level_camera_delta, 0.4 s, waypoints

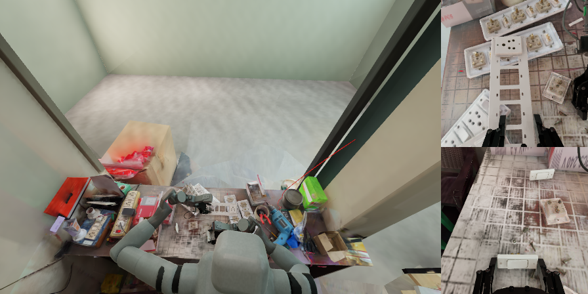R -42 1152 334, -79 62 -4, -4 1 100, 57. L -55 1077 477, 64 76 8, -2 13 -99, 39. Camera 1170, 1 73 69, 100 -2 0

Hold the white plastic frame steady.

R516471503508492494496 L500500500500500499499
